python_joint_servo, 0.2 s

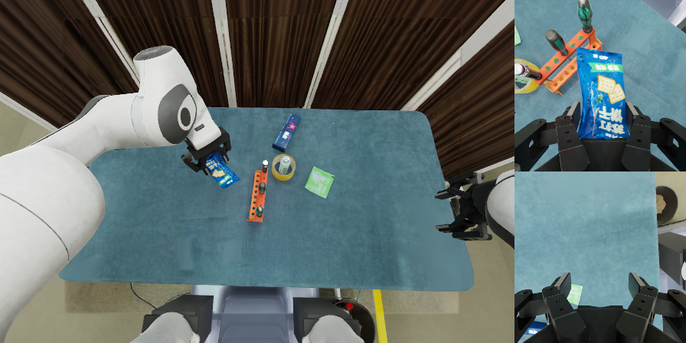R joints -4 -28 -26 -141 -7 113 34, 348 -447 309, 1 10 -100, -98 21 2, 68. L joints -14 6 4 -119 -15 111 93, 486 107 233, -26 -19 -95, -62 78 1, 50. Camera 242 -18 848, 34 1 -94, 2 -100 0
right.servo_j([-0.065, -0.482, -0.452, -2.464, -0.127, 1.981, 0.590])
right.gripper.move(0.068)
left.servo_j([-0.245, 0.098, 0.065, -2.083, -0.263, 1.940, 1.624])
left.gripper.move(0.050)

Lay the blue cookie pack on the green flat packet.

right.servo_j([-0.007, -0.457, -0.436, -2.470, -0.042, 1.984, 0.597])
right.gripper.move(0.071)
left.servo_j([-0.280, 0.069, 0.042, -2.087, -0.324, 1.949, 1.467])
